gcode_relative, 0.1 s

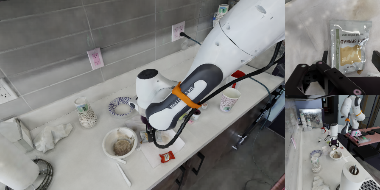R 529 293 25, 0 0 -100, -90 45 0, 76. Camera 163 513 648, 66 -36 -66, -52 -85 -6

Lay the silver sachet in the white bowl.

G91 G1 X0.6 Y0.2 Z-4.2 A0.0 B0.0 C0.0 S75.8
